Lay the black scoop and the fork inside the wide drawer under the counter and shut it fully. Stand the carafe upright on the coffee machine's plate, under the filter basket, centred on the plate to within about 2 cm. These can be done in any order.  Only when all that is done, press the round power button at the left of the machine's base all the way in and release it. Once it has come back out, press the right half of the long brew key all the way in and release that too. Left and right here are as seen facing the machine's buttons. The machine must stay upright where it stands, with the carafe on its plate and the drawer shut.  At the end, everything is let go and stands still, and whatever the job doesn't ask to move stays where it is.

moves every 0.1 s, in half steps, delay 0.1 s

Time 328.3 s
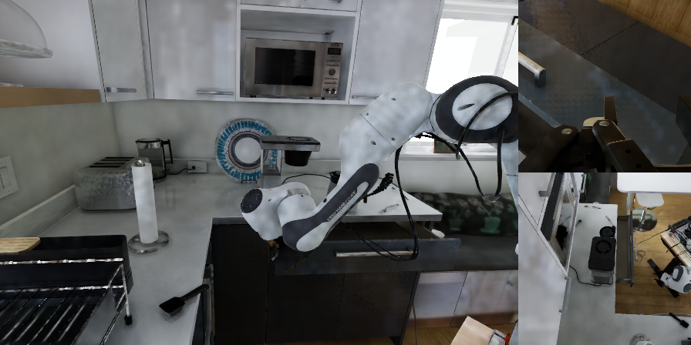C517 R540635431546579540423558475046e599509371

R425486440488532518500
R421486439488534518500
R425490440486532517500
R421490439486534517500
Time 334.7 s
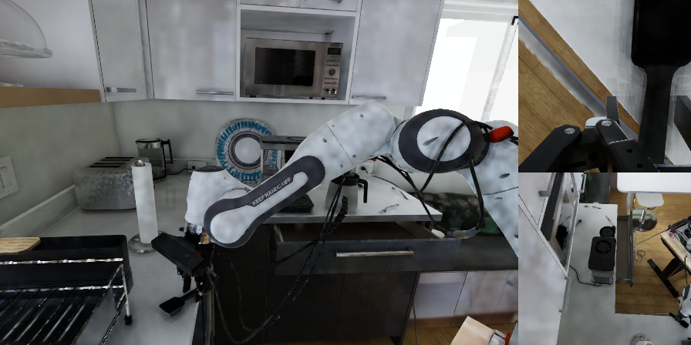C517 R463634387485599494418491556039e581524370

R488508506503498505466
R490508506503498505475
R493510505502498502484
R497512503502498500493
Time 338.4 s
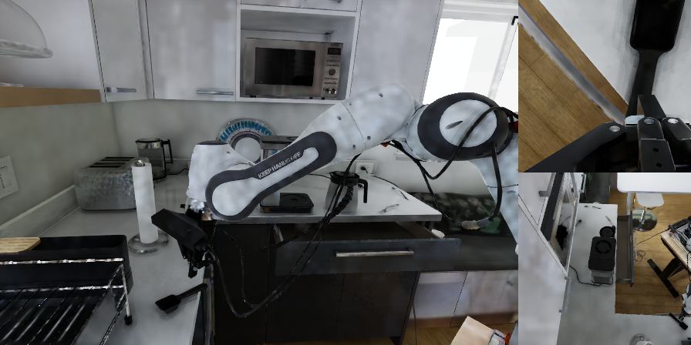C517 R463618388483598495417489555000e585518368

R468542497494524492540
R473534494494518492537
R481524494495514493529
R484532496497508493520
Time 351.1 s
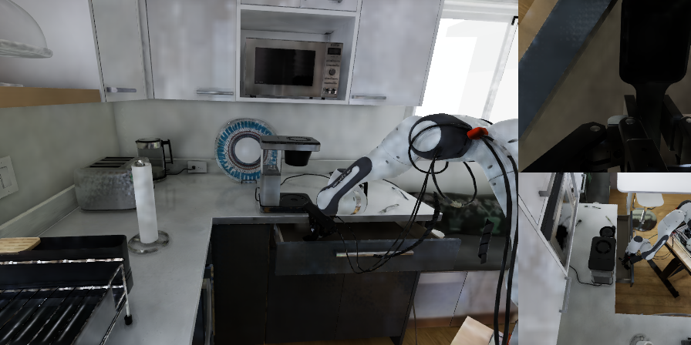C517 R569656499480596522435470570019e619525401

R482554535507478504490
R483544531507484504490
R486544526506484501490
R482538527506486501490
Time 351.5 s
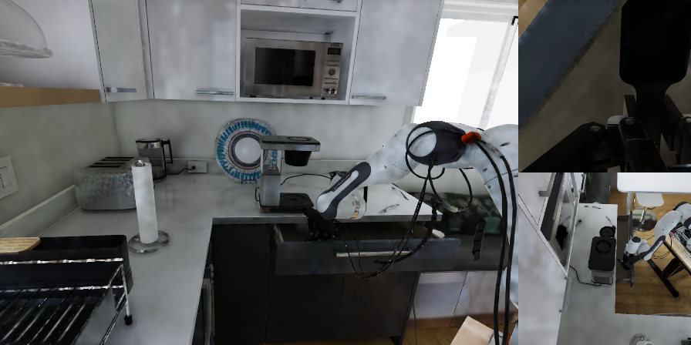C517 R569661501478595521430470565019e620530404

R482534527506486501490
R484532525506486501490
R486532526506488501490
R486532524506488501490
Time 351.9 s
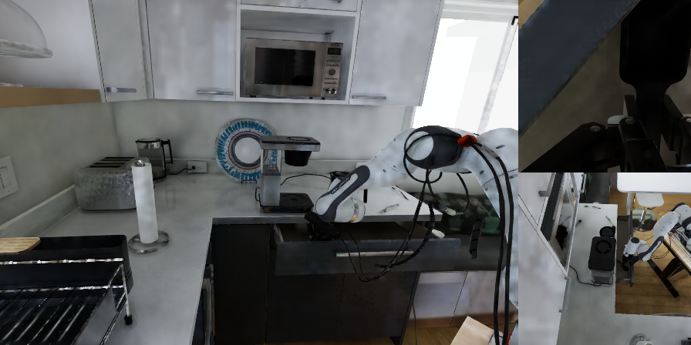C517 R568665502476595519427469561019e621533406

R486532524506488501490
R486526524506490499490
R486520524506492499490
R487514522506494499490
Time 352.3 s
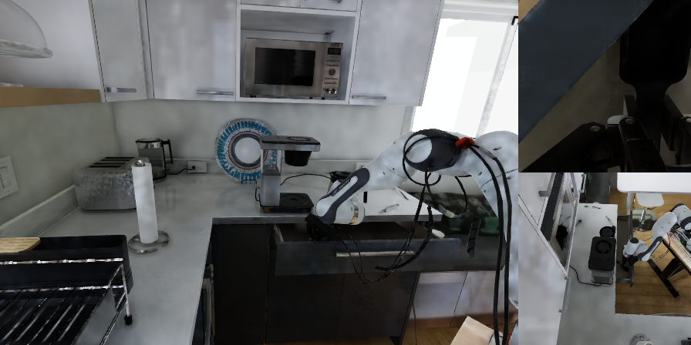C517 R568668502475595519425469558019e622535408

R487512520506496501490
R487510520506496501490
R490510518506496501517
R492510517504498501517
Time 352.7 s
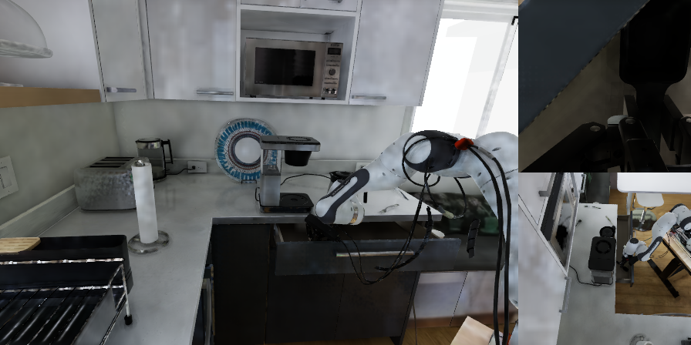C517 R568668503475595519424469557019e622536408

R493510513504500501517
R496506509502500500510
R497502503
hold
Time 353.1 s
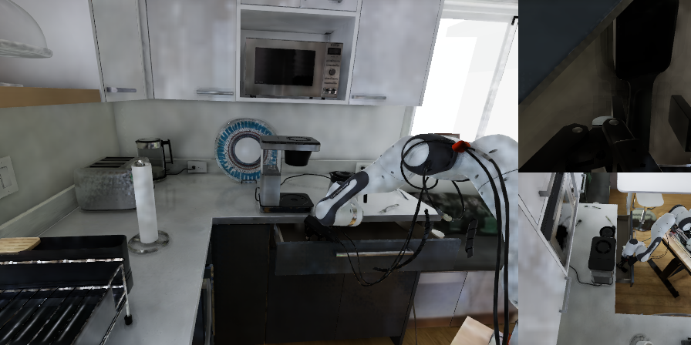C517 R567670505474594520423467555036e622539409

R500496498
R500496498
R501496496
R501498496
R501498496
R501498496
R503498497
R503498497
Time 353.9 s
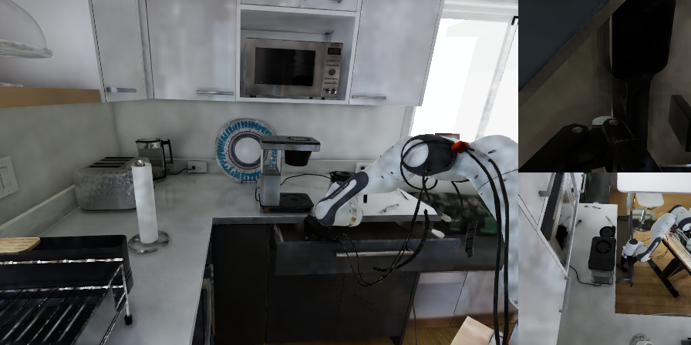C517 R566670505474594521424467555036e622539410

R501498496
R503498497
R501498496
R501498496
R503498497
R501498496
R501498496
R503498497
R501498496
R503498497
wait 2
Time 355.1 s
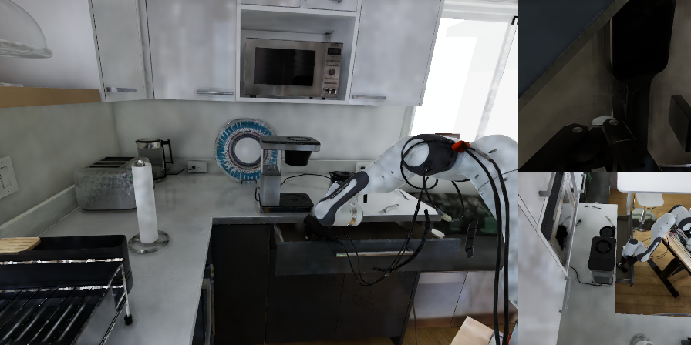C517 R566669505474594520424467555036e622538409

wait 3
R502478490
R503456478
R503436468
R505424458
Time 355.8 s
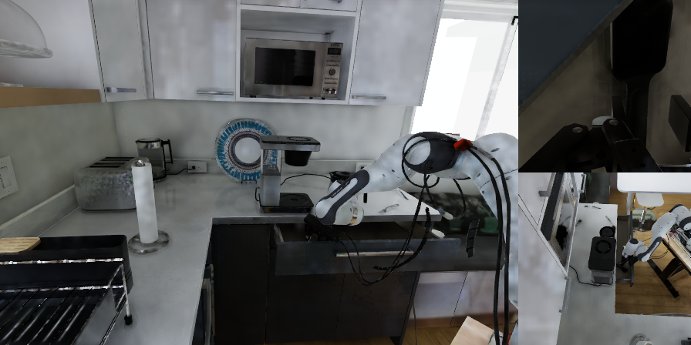C517 R567667504475594521423467555036e622536408

R505414452
R506410446
R505402440
R506392438
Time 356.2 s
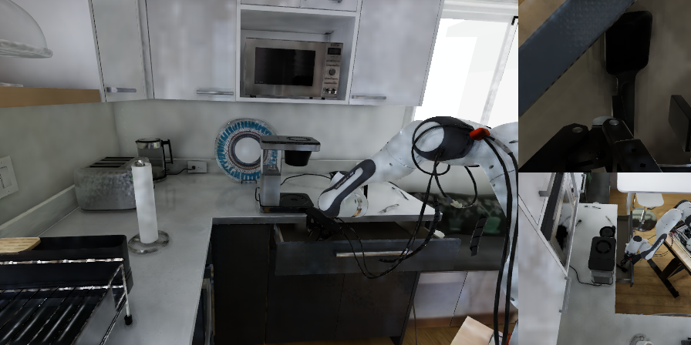C517 R567655499475594522423467555036e623526402

R506386436
R507382434
R521378443503500497500
R535376453507498489500
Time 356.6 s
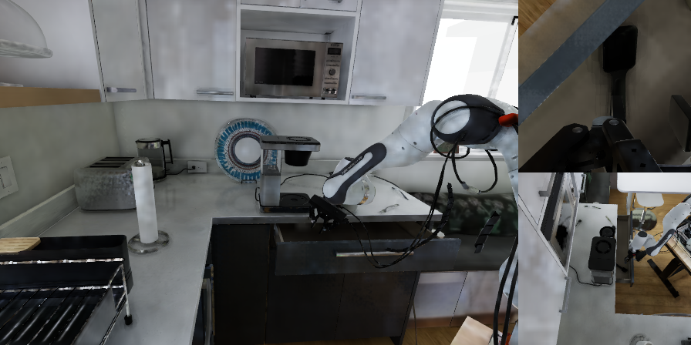C517 R568640492476595522423468555036e625514392

R562390479515496479500
R584406502524496468500
R590428518526494465508
R585442523526494465508
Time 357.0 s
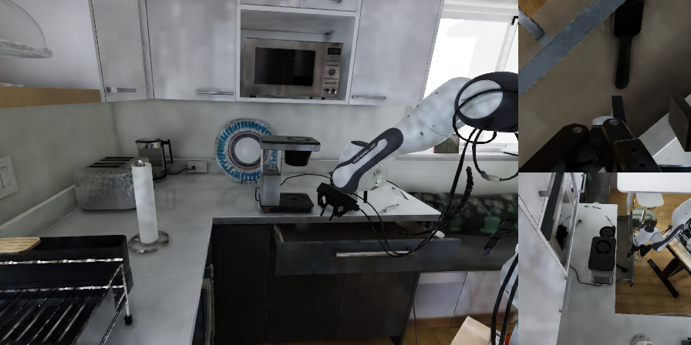C517 R578623490486595529418472551037e626504380

R561458522522494474506
R555458527522492474500
R554456533524492475500
R537464529521492480500
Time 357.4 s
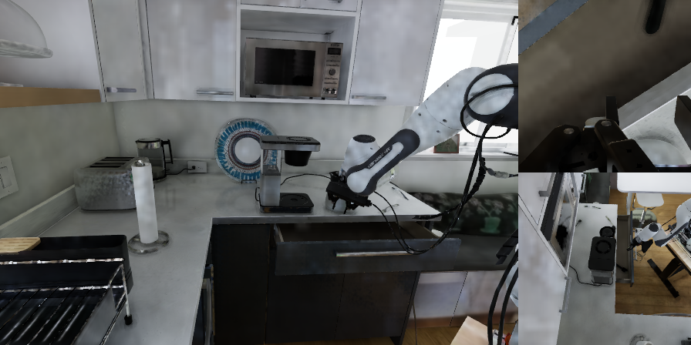C517 R591616494501592539413481546044e626500374

R540462532523492481500
R543458534523490479500
R553452539526490475500
R557450539527488473500
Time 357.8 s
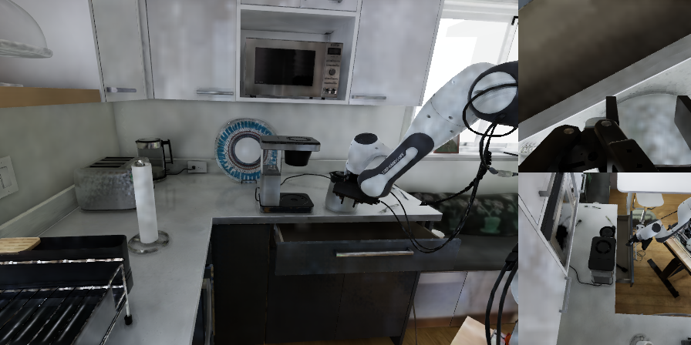C517 R601611498512586549410489543044e627499372

R557448539527488471500
R554448541527488471500
R554448543527488471500
R553448545525488471500
